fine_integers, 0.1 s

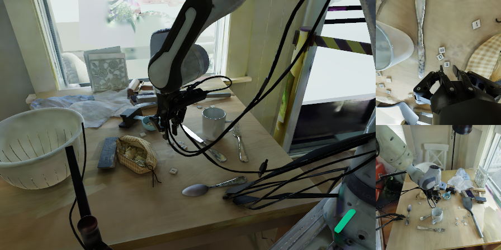R 562 118 38, -3 0 -100, -2 100 0, 37. Camera -61 539 558, 65 -53 -54, -63 -78 0
56169,11771,3809,272,-31164,33,3734

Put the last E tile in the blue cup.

56494,11867,2609,949,-31340,-56,3762
